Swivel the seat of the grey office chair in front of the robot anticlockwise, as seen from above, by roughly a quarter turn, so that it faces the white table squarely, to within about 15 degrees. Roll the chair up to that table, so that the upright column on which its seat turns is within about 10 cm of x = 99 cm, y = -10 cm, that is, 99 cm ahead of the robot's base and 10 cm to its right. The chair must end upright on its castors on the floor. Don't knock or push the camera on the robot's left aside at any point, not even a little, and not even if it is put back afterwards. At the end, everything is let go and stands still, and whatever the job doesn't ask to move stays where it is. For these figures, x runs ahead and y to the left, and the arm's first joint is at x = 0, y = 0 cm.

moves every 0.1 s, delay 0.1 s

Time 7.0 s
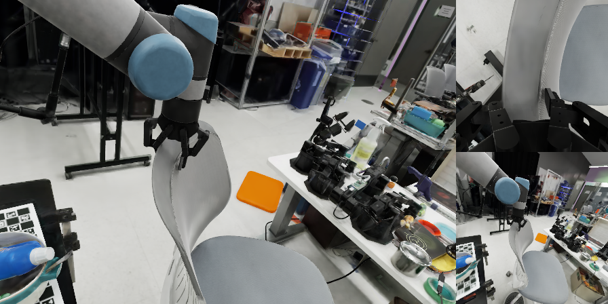C530 R492593379498600499600502501034

R553494411501462498514
R565494421501464498514
R574494431501467498514
R581494448501471498506
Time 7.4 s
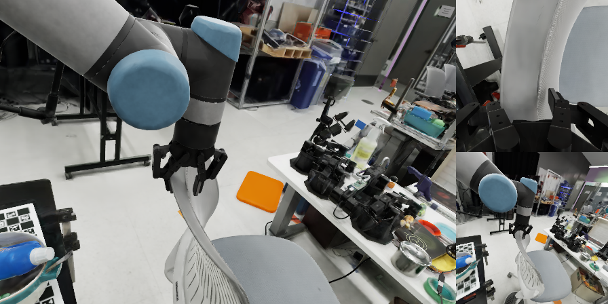C530 R503593359498600500595502532045

R586494462500475498500
R587494481500480498500
R586494495500484499500
R581494511500489499500
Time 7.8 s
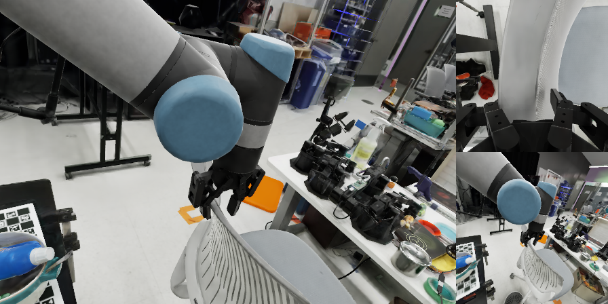C530 R522593349499600500585501552048

R576494523501494499500
R568494530501497499500
R561494534
R552495533
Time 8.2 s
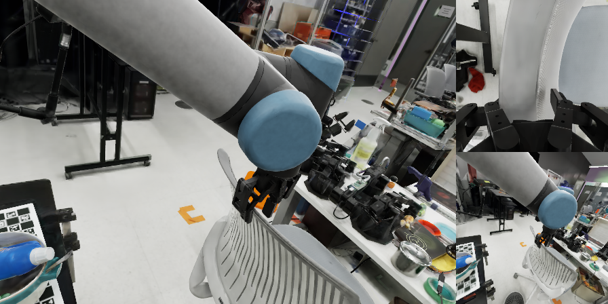C530 R540593353499600500582501558048

R544495530
R535495525
R528496520
R520496514
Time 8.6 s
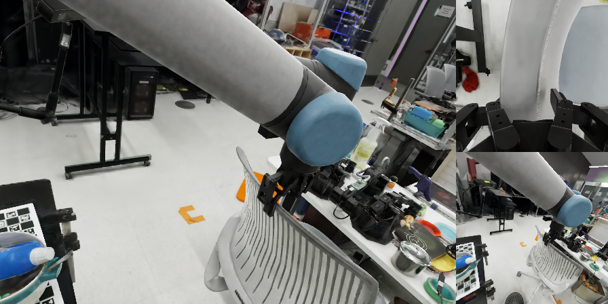C530 R549593359499600500581501558048

R513496510
R508496507
R505496505
R503495503
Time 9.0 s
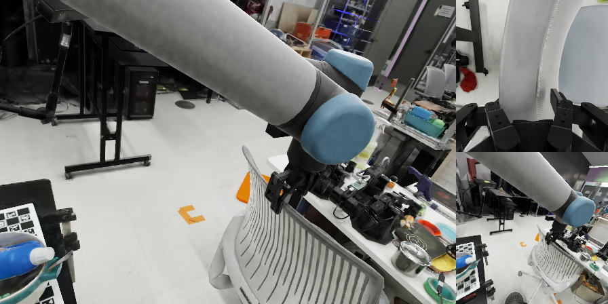C530 R553593362499600500581501558048

R503495503
R503495502
R502495502
R502496502
R502496502
R502496502
R502496502500500499537
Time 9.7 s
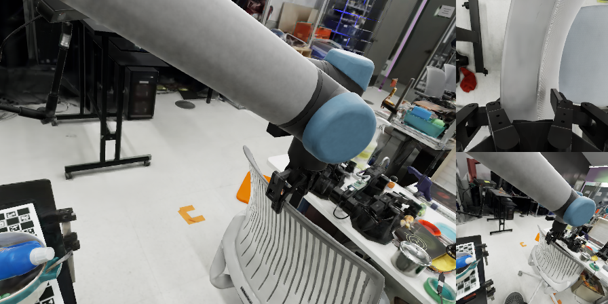C530 R554593362499600500581501558048

R502496502500500499537
R502496501500500499537
R502496501500500499537
R501497501500500499527
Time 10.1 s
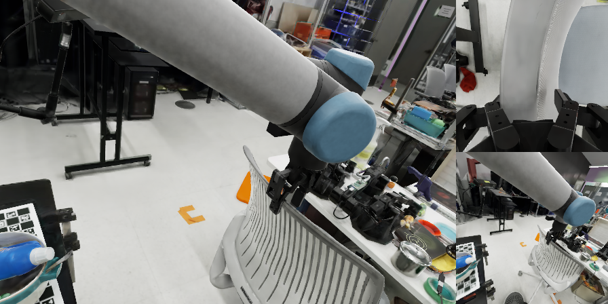C530 R554593362499600500581501558066

R501497501500500499512
R501498501
R500498500
R500498500
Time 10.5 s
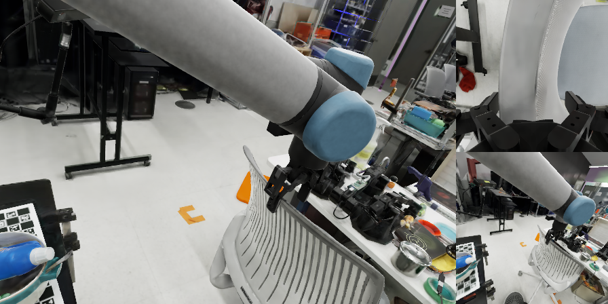C530 R554592363500600500581500558085

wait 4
R496490497
R493482495
R490466493
R489453492
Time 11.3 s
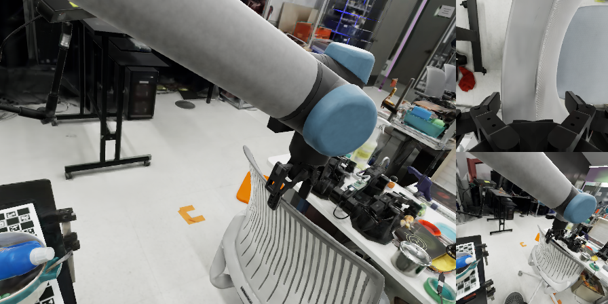C530 R554590363500600500581500558085

R489445491
R489439491
R491444491
R492450491
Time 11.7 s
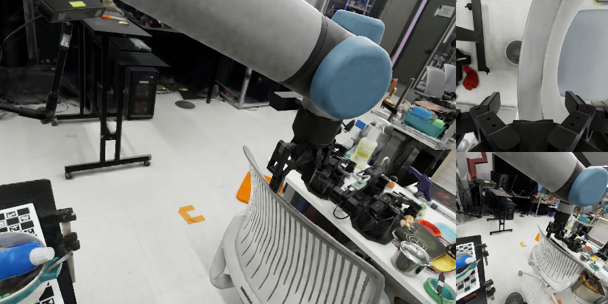C530 R551580361500600500581500558085

R494464493
R497477494
R498487496
R500494497
